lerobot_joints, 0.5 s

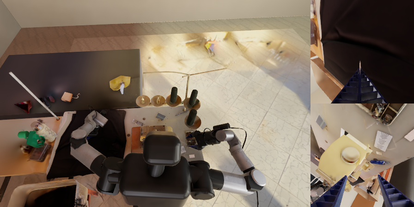R joints 3 -75 -7 -118 -110 68 -21, 285 -227 176, 17 62 -77, -75 -42 -51, 63. L joints -60 74 -76 -72 67 84 47, 317 570 70, -20 54 -82, 29 -76 -58, 2. Camera -164 -14 1313, 56 3 -83, 4 -100 -1
{"right_j1.pos": 2.5, "right_j2.pos": -74.8, "right_j3.pos": -6.6, "right_j4.pos": -118.3, "right_j5.pos": -110.0, "right_j6.pos": 68.3, "right_j7.pos": -20.6, "right_grip.pos": 61, "left_j1.pos": -59.5, "left_j2.pos": 73.9, "left_j3.pos": -75.6, "left_j4.pos": -71.9, "left_j5.pos": 66.9, "left_j6.pos": 84.2, "left_j7.pos": 46.9, "left_grip.pos": 2}

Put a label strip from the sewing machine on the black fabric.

{"right_j1.pos": -20.7, "right_j2.pos": -65.4, "right_j3.pos": 21.5, "right_j4.pos": -112.9, "right_j5.pos": -86.4, "right_j6.pos": 76.9, "right_j7.pos": 6.4, "right_grip.pos": 62, "left_j1.pos": -59.5, "left_j2.pos": 73.9, "left_j3.pos": -75.6, "left_j4.pos": -71.9, "left_j5.pos": 66.9, "left_j6.pos": 84.2, "left_j7.pos": 47.0, "left_grip.pos": 0}
